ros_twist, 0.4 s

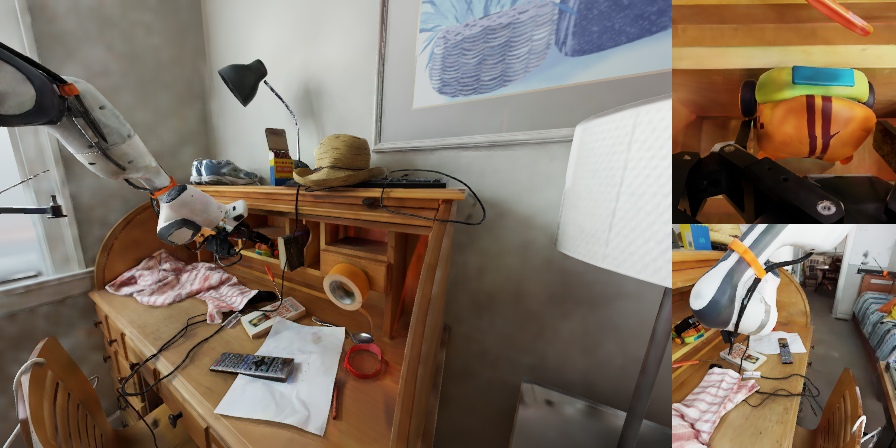R 777 104 201, 80 4 -60, -5 100 -1, 88. Camera 318 -598 435, 77 61 -19, 62 -79 1

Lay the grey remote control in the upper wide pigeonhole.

twist: {linear: {x: -0.051, y: -0.002, z: 0.020}, angular: {x: 0.00, y: 0.00, z: 0.00}}
gripper: {position: 0.088}
